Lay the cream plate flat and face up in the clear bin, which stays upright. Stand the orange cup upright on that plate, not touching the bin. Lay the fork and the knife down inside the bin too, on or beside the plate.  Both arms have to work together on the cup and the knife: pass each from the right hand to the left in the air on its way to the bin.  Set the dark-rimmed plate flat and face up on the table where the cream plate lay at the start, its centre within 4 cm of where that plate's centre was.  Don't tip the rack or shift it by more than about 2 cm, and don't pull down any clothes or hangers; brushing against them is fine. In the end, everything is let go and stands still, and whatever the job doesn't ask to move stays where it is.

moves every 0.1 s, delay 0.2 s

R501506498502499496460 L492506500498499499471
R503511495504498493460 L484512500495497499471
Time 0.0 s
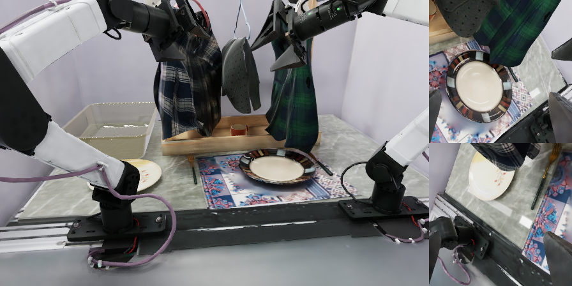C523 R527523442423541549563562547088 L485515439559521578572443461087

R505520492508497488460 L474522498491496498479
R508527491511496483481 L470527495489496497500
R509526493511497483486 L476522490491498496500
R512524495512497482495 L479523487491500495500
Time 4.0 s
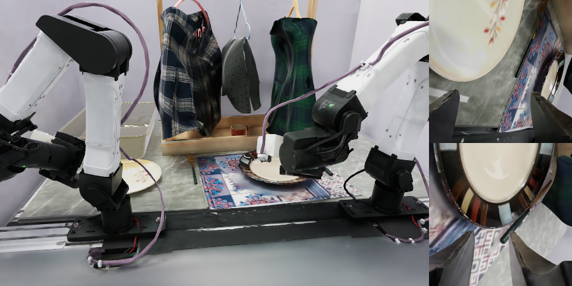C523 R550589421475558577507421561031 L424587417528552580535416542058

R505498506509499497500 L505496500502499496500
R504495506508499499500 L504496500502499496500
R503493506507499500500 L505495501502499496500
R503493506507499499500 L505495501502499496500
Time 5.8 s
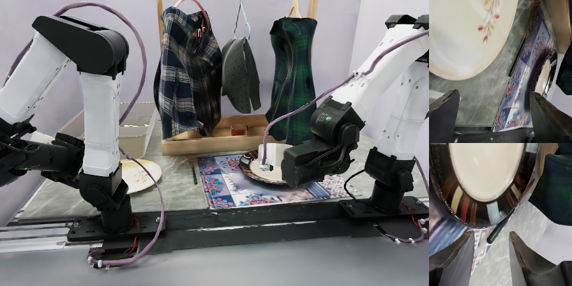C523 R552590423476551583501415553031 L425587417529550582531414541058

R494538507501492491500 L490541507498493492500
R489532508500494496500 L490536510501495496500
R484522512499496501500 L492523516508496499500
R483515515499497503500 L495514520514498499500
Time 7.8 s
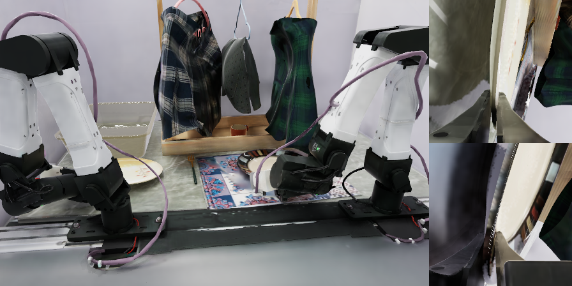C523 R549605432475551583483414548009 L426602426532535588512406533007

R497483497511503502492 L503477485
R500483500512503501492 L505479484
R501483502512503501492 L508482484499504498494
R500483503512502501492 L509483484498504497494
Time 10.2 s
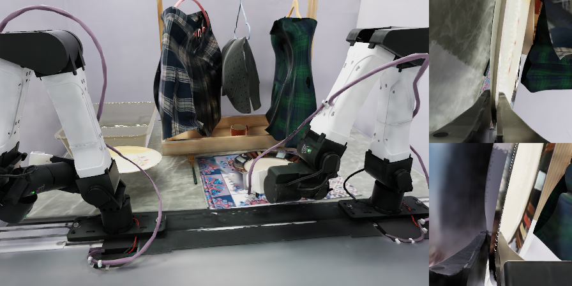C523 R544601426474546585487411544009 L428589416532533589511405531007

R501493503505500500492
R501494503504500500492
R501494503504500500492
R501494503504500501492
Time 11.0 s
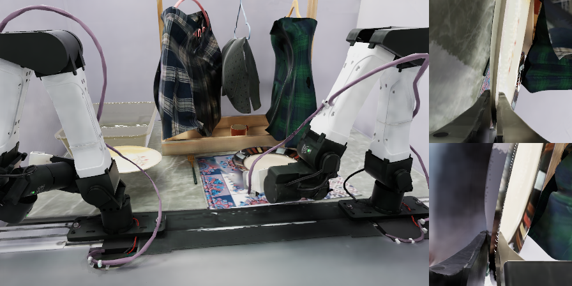C523 R544600427474543586487410541009 L428589416531533589511406531007

R501495502504501501492 L485467486478493508494
R501495502504501501492 L488459490478491506494
R500495502504501502492 L494463495483492500494
R500494502504500501492 L496462499484490499494
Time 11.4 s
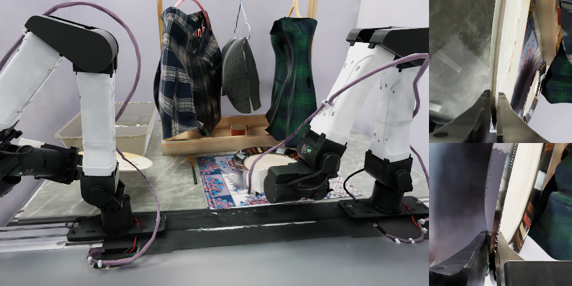C523 R544600427474543586487410541009 L423583411521551583522415547007

R499494502503500501492 L495461503485490500494
R499494502503500501492 L493461504485491504494
R498494502503500502492 L491457509487491506494
R497494501503500502492 L491457512489490505494
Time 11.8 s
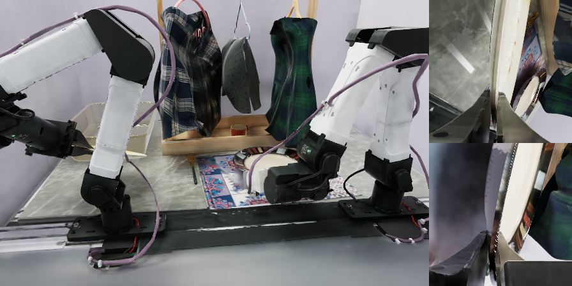C523 R544600427474543587487410541009 L422571410514565575520424562007

R496494501503499502492 L490455515489490504494
R496494501503499502492 L490468512493491504494
R487493498503498503492 L489469517496493502494
R478492495502496503492 L488469522498494501494
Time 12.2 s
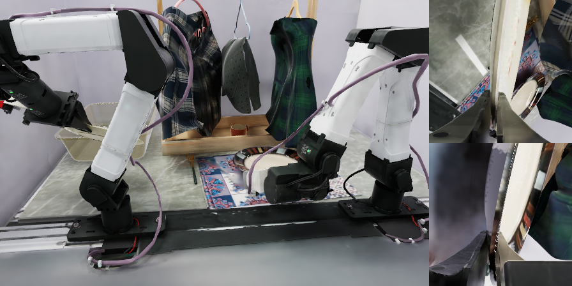C523 R544600427474543587487410541009 L422559413509574567520433572007

R470491492502494504492 L486463528499497502494
R460489489501492506492 L480462536503496502494
R454488487501490506492 L476466541505494501494
R453487487501490506492 L472471543506493502494
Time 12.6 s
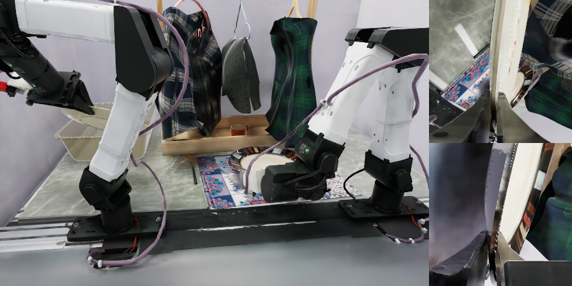C523 R540599426471543586487410541009 L423550418513577563515436575007

R452487488500489505492 L468477549507492505494
R451486489500489505492 L463481555508491509494
R449486489499489505492 L459484561509490511494
R458489491498491505492 L460485550510491513494
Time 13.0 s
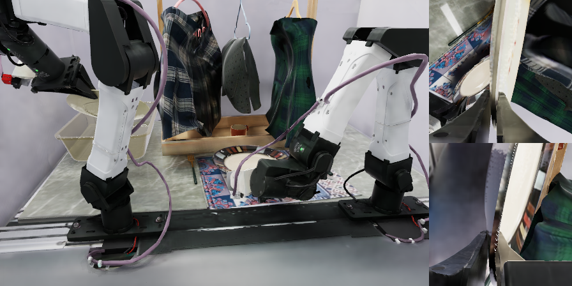C523 R530597422463541583485409539009 L423545427521577561505437578007

R456490492497490505492 L459486553511490515494
R453490492496488505492 L460488557511490516494
R446491492495486505492 L461488566512492517494
R450492492493488507492 L462486559513493517494
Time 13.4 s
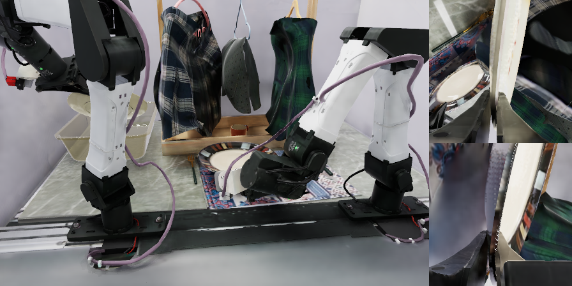C523 R522594421457539582481408534009 L420546436521579558498441581007

R447492493492487508492 L460485561515491518494
R444492493491485508492 L461483564516491519494
R437492494491482508492 L463483572516491519494
R444492492491484509492 L465479564517493518494
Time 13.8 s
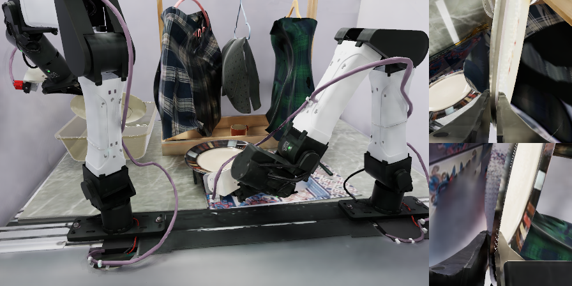C523 R514593420453539579476408531009 L417550445519582555494446584007

R452490490491486511492 L465475553519493518494
R449488490491485512492 L465474556520492518494
R440488492491482513492 L467475565520492519494
R443488493491484514492 L469475563520494518494
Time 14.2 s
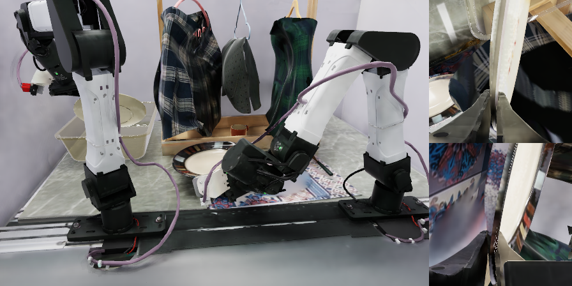C523 R507593421450542575469410530009 L415554454517584552490449585007

R437486493490482515492 L469476569521493518494
R445483490491483516492 L468471559522493518494
R437481491490481517492 L469471567523492519494
R443480490491483518492 L471467560523494519494
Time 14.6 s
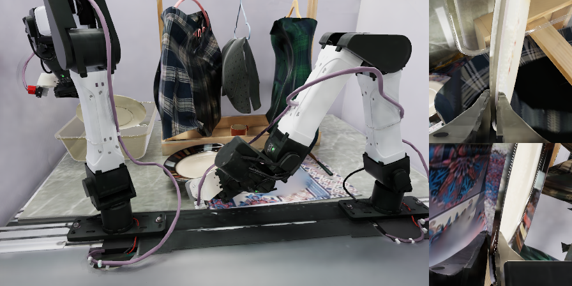C523 R501595422447545571463412528009 L414558461515585550487452587007

R435479492490480519492 L471469569523493519494
R442478490491482520492 L471466561524494518494
R434476491491480520492 L471468569524493518494
R440473489491482521492 L472465562525494518494
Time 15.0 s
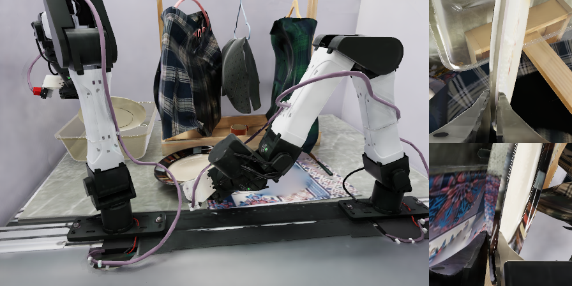C523 R495597423443548567459413527009 L413561468512587548485453587007

R444471488491484522492 L473462556525495518494
R449469487491485523492 L473459551526495517494
R440469489491482523492 L474461560526493518494
R441469490491482524492 L475461559526494518494
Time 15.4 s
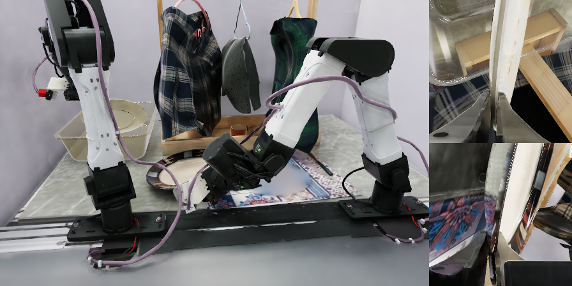C523 R491599424441551563455415526009 L413564473510587548483454587007

R443468490491484524492 L475461557525495517494
R437466490491480525492 L475463565526494517494
R440464488492481525492 L474459561526494517494
R442464487492482525492 L474458559527495518494
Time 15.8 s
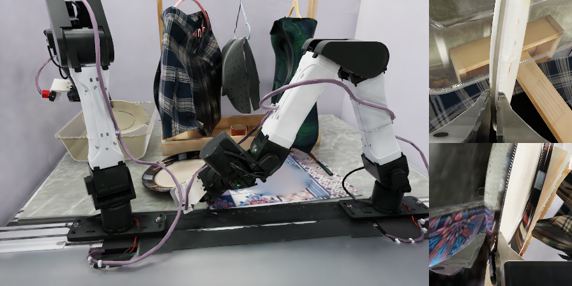C523 R488600425439552560453416525009 L413566477508588547482455587007

R448464485492484524492 L475455552527496517494
R439465486492479524492 L475457562527494517494
R440465486492480524492 L476457561527494517494
R442465486492481524492 L476456559527495517494
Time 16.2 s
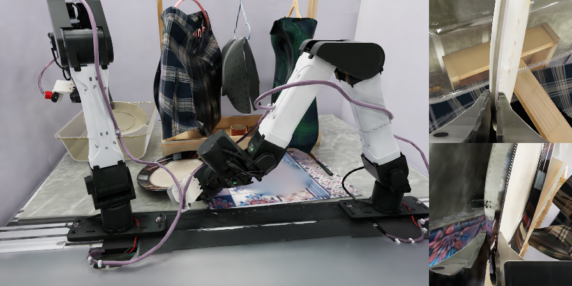C523 R485600426437552558452416524009 L412568480506588546480456587007

R449465483492482524492 L476454553528496516494
R452465482492483523492 L475451548528496516494
R453465482492483524492 L475450548528496516494
R453465482492484524492 L475450548528496516494
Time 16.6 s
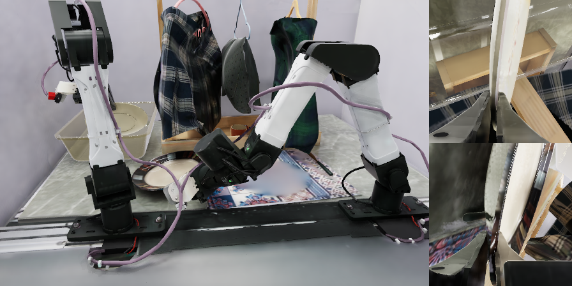C523 R482600427435552555452415523009 L413570483504589546480456587007

R455465482492485523492 L476451546527497516494
R446466487492480523492 L481462556526496515494
R439468494493476522492 L485475564523494513494
R440472498494475520492 L489485564520493511494
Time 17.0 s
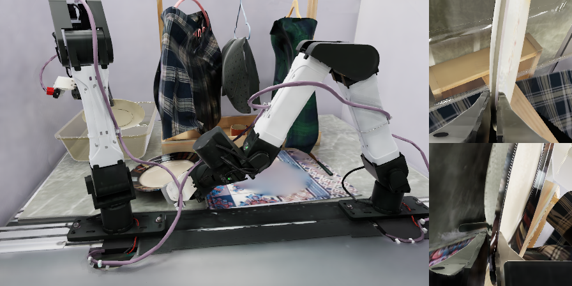C523 R479600425431552550452415523009 L410566487498587550480451585007

R440474503495472517492 L489499565517491510494
R441474504496469516492 L486508562516489509494
R448471497497472516492 L483503552516490509494
R452470497498471516492 L482498547517492508494
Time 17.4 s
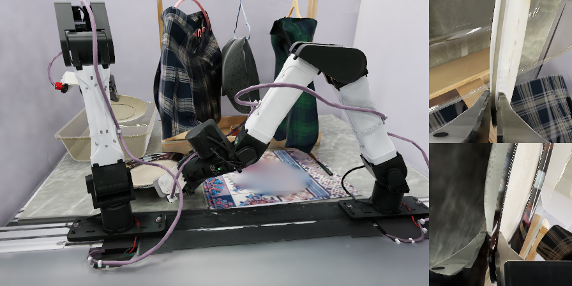C523 R468600429424553538451415520009 L411567497492584554479446582007

R458473494499471514492 L481493541518493508494
R458474495499471514492 L482493539518494508494
R462473491499475514492 L485493536517495508494
R469476490499478514492 L487496532515497507494
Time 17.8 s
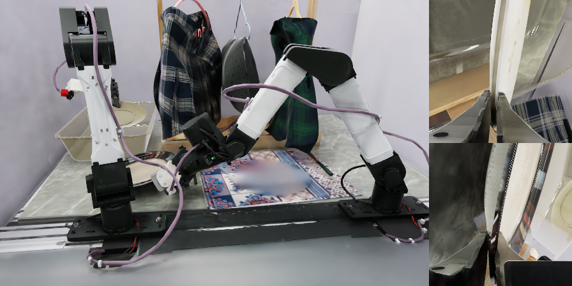C523 R461600435419553526448416513009 L410573502487584552475446580007

R473478488499480514492 L489499529514498507494
R474480490498481514492 L488500527514498506494
R475481490498482513492 L488501526514498506494
R477482490498484513492 L489502525513499506494
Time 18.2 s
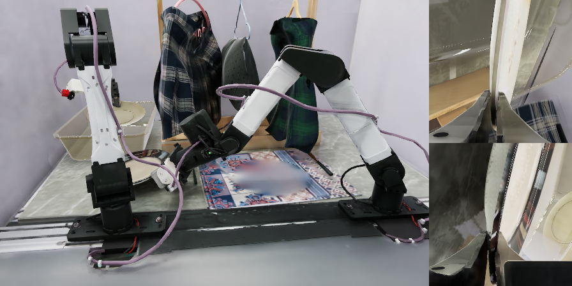C523 R457600438418553519447416508009 L410573504484583554474444579007

R479483490497485513492 L489501524513499506494
R480485490497486513492 L489500524513499506494
R481486490497487513492 L489499524513499506494
R482485489497488513492 L489497524513499506494
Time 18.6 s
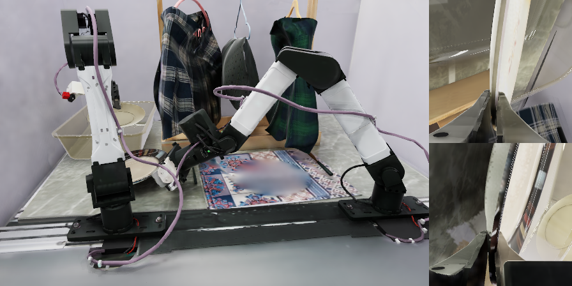C523 R456601440417553516447415505009 L410575504484583554473444578007

R483485487496488512492 L489496524514499506494
R484484486496489512492 L489496524514499506494
R484484486496489512492 L489496524513499506494
R484484486496489512492 L489494524513499506494
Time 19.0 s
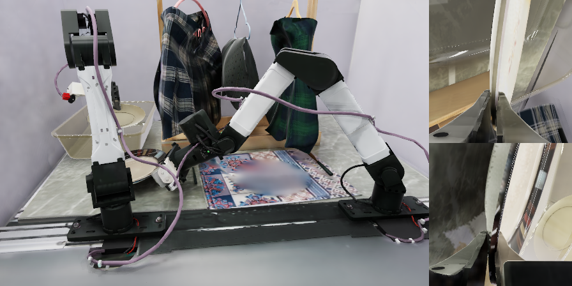C523 R455601441416552515448415504009 L409576504484583554474444578007

R484484486496489512492 L489492524513499506494
R484484486496489512492 L490488523513499506494
R485483485497490511492 L491484523514500506494
R486482485497490510492 L492482522513500505494
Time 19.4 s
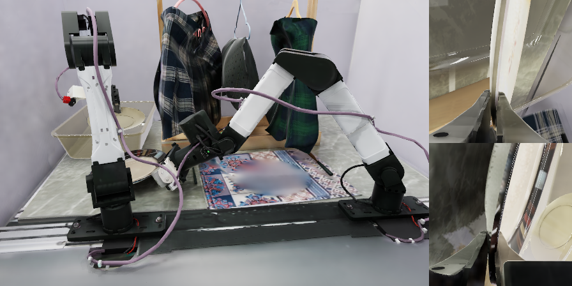C523 R455602441415552514449414504009 L409579505483583554474444578006

R487482485498491509492 L493482520512500504494
R488482486498492509492 L495483517510500504494
R489482490499494508492 L496486514508500503494
R491483494500497508492 L497489510506500502494
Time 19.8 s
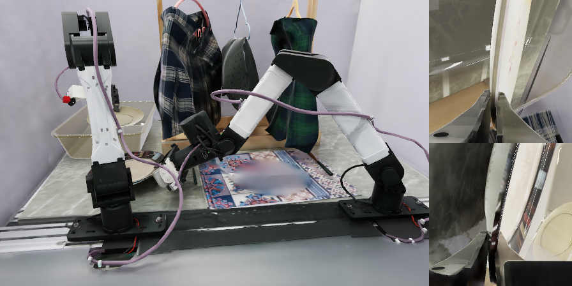C523 R454602439414550509450414504009 L408578507481579558475439575006

R493484499501499507492 L498492507505501501494
R494484501502500507492 L499494505503501501494
R495484502502501506492 L500496502
R495485503502501506492
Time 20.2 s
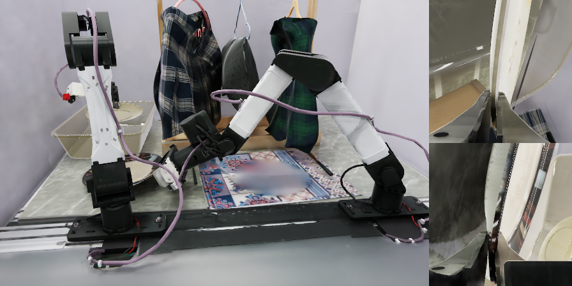C523 R453602437413549504451413504009 L407576510479576562476435572006

R495485503502501506492
R495485503503501506492
R495488503503501506492 L498504502
R495491502503500506492 L495508504
R495497502502501506492 L491517508
R496503502502501506492 L486525511
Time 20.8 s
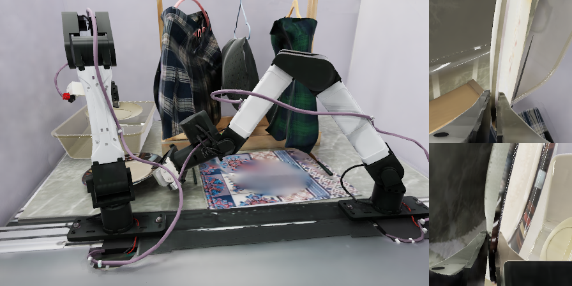C523 R453601437413549504452413505009 L406575510479575563476434571006

R496507502502501505492 L488530507
R498510502502500504492 L488530501
R499508501502500502524 L491529494
R499503501502500503524 L495533488
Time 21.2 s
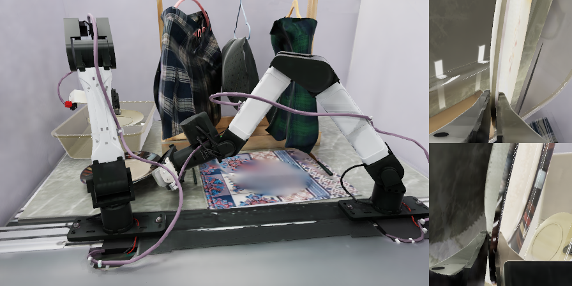C523 R452602438411546504454411504009 L405583513480576562477435572006

R503500501501501502521 L497540485
R512512499499501496500 L498544483497500499495
R524515497498501493500 L498546482495500499495
R535515495498501491500 L498550481493499498495
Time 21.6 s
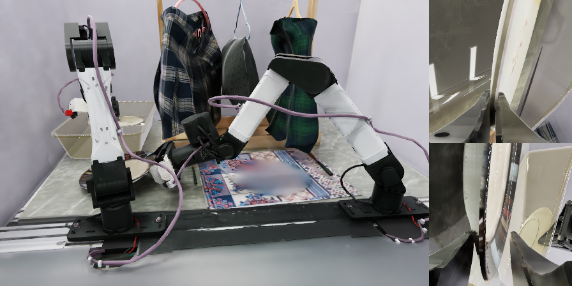C523 R449597438407537505463407501032 L405589513479571567478430568006

R545510495495504491500 L499548481491499498529
R547503495492507492500 L499546479489499497529
R550501499488513494500 L499540478488499497525
R554509502483519493500 L499532479489499497500
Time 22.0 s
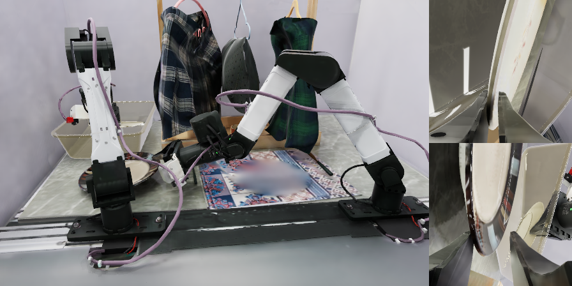C523 R456594436407536506464407502032 L405594513478568570480426565020

R561531504478522488500 L500523476490499498500
R552553503479518482500 L500523476490499498500
R540563503483513479500 L499523476490499498500
R542561503482515480500 L500514474490499498500
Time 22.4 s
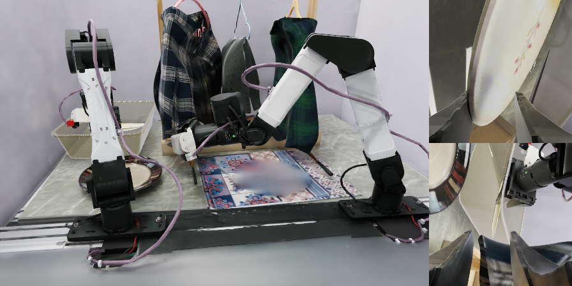C523 R465577437404523514479403513032 L405597512479569570480427565034

R539564502484512479500 L499512476491499498500
R537563500486510479500 L499512477491499498500
R542556501484513481500 L500500475491500499500
R554557502480517481500 L502490472490501500500
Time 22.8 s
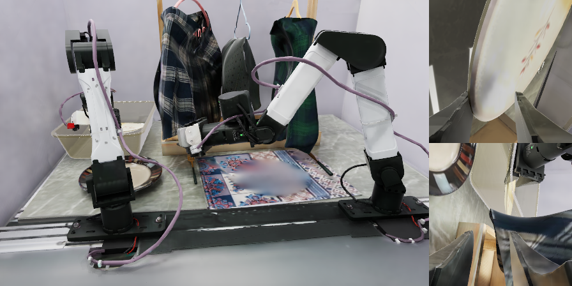C523 R471576439405523520482405524032 L405598511479570568479428567034

R551558501481516480500 L502490473490501500500
R554554502479518482500 L504490475487506502500
R543560502482514480500 L503502478486506501500
R540570500484511476500 L502510479486505500500
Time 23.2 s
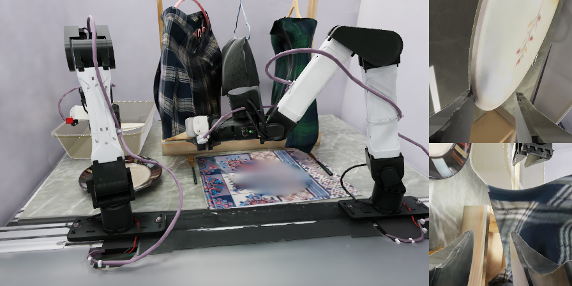C523 R477573440406521526489407534032 L406593510479569569482427566034

R532572499487507475500 L503516476486502499500
R529573499489506474500 L503521474485501497500
R528571498490505474500 L502520474485500497500
R528571498491505474500 L502520475486500497500
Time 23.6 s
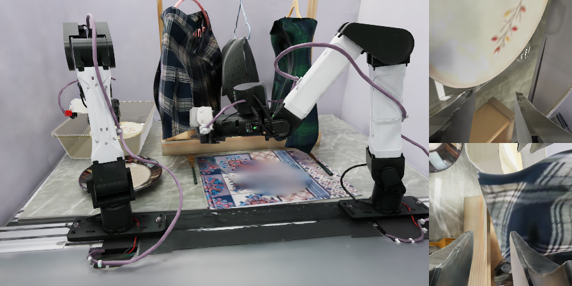C523 R481571441407520530494409541032 L406589511479568571487427567034

R540564499486510477500 L504511478484505501500
R549553501482514482500 L507503480483511504500
R556538502480518487500 L511497482481516508500
R556520503480521493500 L515495478480519510475
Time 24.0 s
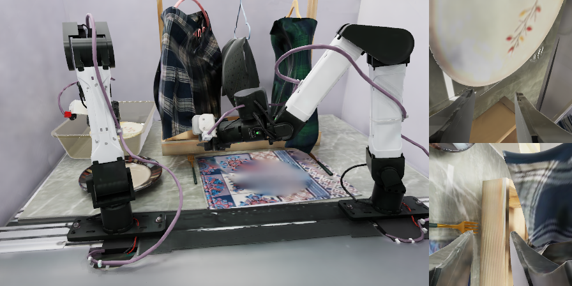C523 R486580441411530533488413547032 L406591508481572566489431572034

R556512505480523496500 L520500471478521510475
R558518506479524496500 L523504463476522510482
R561526505478524494500 L526505460475523510500
R562530504478524493500 L527503459476523511500
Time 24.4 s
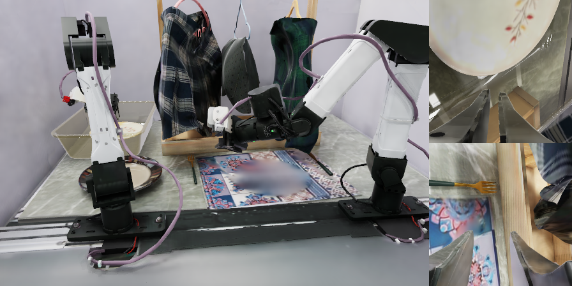C523 R498579442416533543501421562032 L407585507483576562508438578009

R562530503478523493500 L525502458476523512500
R562529501478523493500 L524501457476523512500
R563530500478523493500 L522500456476522512500
R564532499478524493500 L521500455476522512500
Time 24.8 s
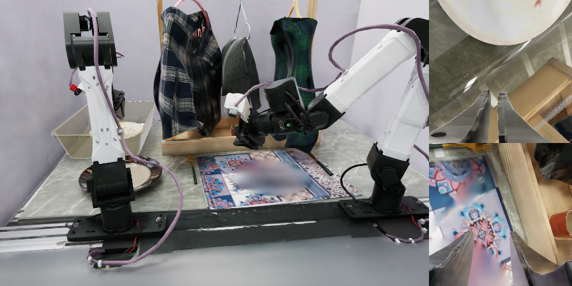C523 R512578445424536554520434572032 L413582502486583554532452582008

R565534497477524493500 L520500454475522513500
R565535496477524493500 L520499454475522513500
R562535495478522492500 L518500456476521512500
R552535493481517490500 L514502460479516509500
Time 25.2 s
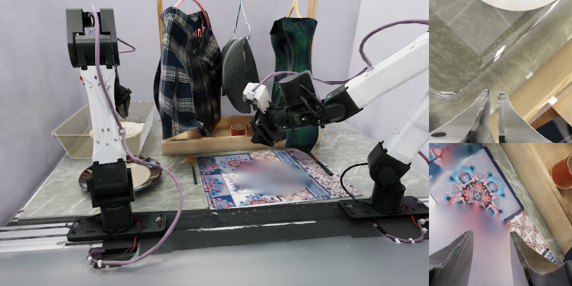C523 R526577448433539563541449575032 L418579495487588546554468578008

R547536492483515489500 L511504463481513508500
R543535490484513488500 L510505467482511507500
R542533491485512489500 L510505470483510507500
R539530492486511489500 L510504472485509506500
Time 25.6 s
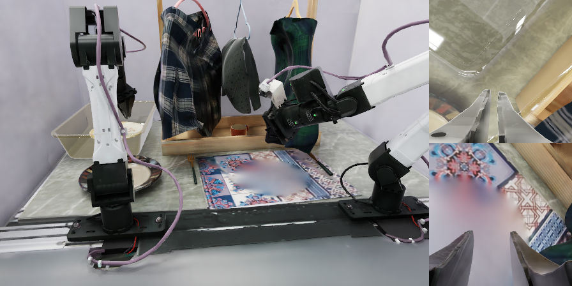C523 R536578449441544568556461573032 L422577490485592538568482571008

R535529492487509489500 L508505474486508505500
R532529490488507488500 L507507474486506504500
R530529490489506488500 L506506476487505504500
R530528490489506488500 L507506477487505504500
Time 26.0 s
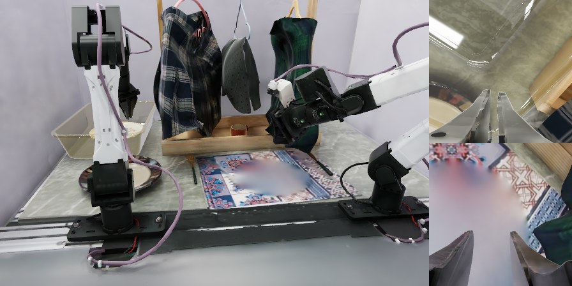C523 R542579449447547570564468570032 L424577488484593534575489565008

R530527490489506488500 L507506478487505504500
R529527490489505488500 L506506479487505504500
R525526490490504487500 L505507480488503503500
R522526490491502487500 L504508480489502502500
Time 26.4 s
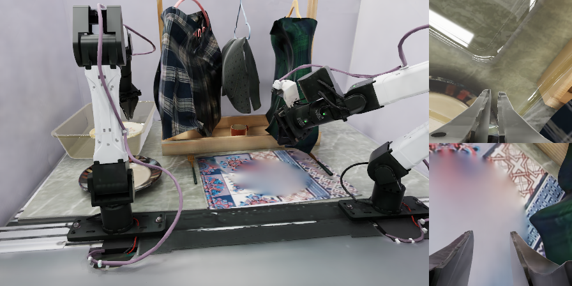C523 R545580449450549571568471568032 L426577486483593532578493562008

R520526490491501486500 L504509481489501501500
R519525491492501487500 L504509481489500501500
R519525491492501487500 L504509481489500501500
R518524491492501487500 L504509482490500501500
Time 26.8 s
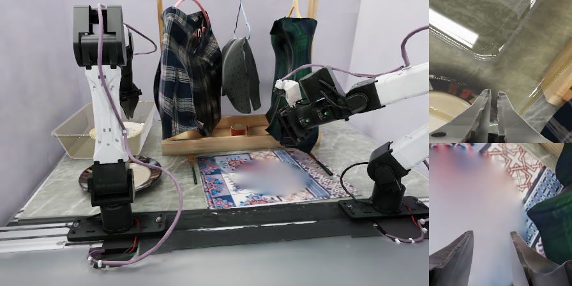C523 R546580449451550571569472567032 L426576486482593531580495560008

R517523491493500487500 L503508486491500500500
R515520492494500489500 L501507490493499500500
R513515493495500491500 L500506494495499500500
R510511495496500493500 L500506497
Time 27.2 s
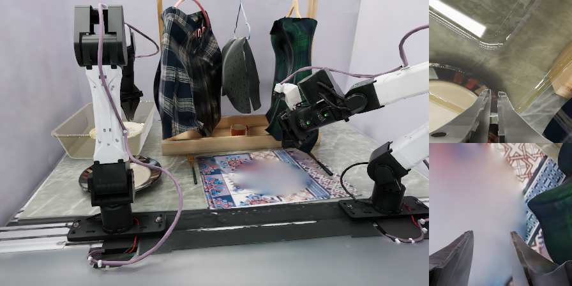C523 R548583448454554570568471567032 L427577483482595526580499560008

R507507496498500495500 L500506499
R504504498 L500503501
L501501501
hold
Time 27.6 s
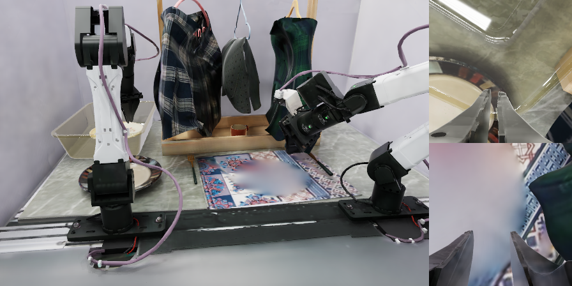C523 R551586447458560568566469568032 L427578481482596522580502560008

R499498501
R499498501
R499498501
R498498500
R498498500
R499498500
R499498501
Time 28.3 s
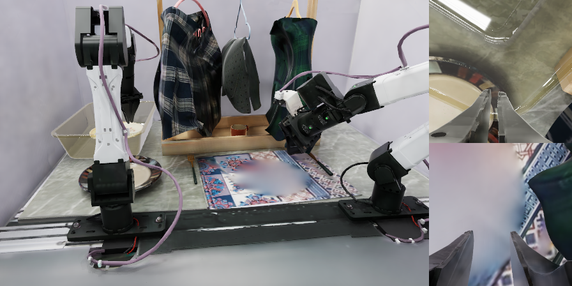C523 R551587447459560568566469568032 L427579481482596522580502560008

R499498501
R499499500
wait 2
R504501501498503502500 L500506500
R510503501496506503500 L501512499
R520506500493513505500 L503524495
R528510498490518506500 L504533491
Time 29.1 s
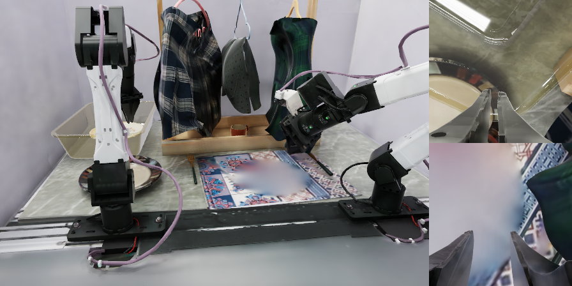C523 R552586447459559569567468567032 L427579482482596522580501560008

R533514496487520507500 L505532491
R535517495485521507500 L504524495
R534517494485520507500 L503511498505500500500
R530517493485519507500 L503503498505500500500
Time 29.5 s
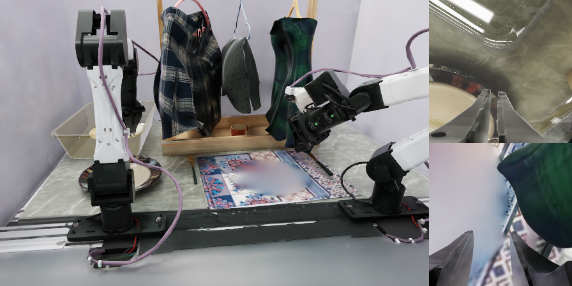C523 R559586450467560573579476556032 L428590478482597518580503560008

R526517492486517507500 L503496496505500500500
R524517493487516506500 L505492494504500500500
R521515493488514506500 L507493491
R519514494489513506500 L508494488
